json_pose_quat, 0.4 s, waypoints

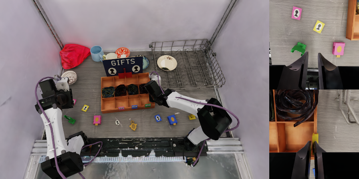R 291 -109 84, 65 6 -76, 10 -99 1, 3. L 200 364 193, 57 4 -82, 6 -100 0, 16. Camera -167 -5 978, 50 1 -87, -1 -100 -2
{"right": {"position": [0.291, -0.109, 0.084], "rotation": [0.015, -0.936, -0.049, -0.348], "gripper": 0.003}, "left": {"position": [0.200, 0.364, 0.193], "rotation": [0.009, -0.954, -0.030, -0.298], "gripper": 0.016}}

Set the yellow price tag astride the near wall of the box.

{"right": {"position": [0.291, -0.106, 0.119], "rotation": [0.020, -0.933, -0.054, -0.355], "gripper": 0.000}, "left": {"position": [0.183, 0.407, 0.194], "rotation": [0.045, -0.945, -0.132, -0.296]}}
